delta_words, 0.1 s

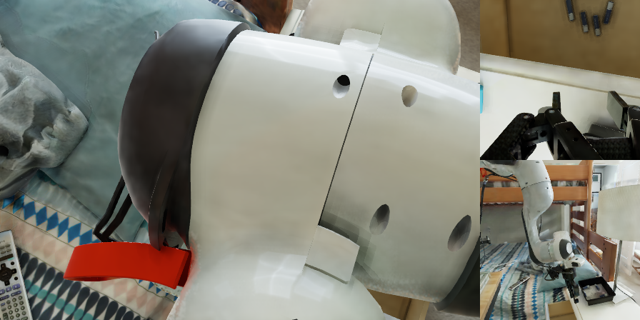R 140 895 364, 28 96 2, -92 26 31, 52. Camera 1123, 0 91 41, 100 0 0

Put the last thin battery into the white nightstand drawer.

R left 12 up 12 away 27 tipaway 1 cw 3 tipleft 5 close 1
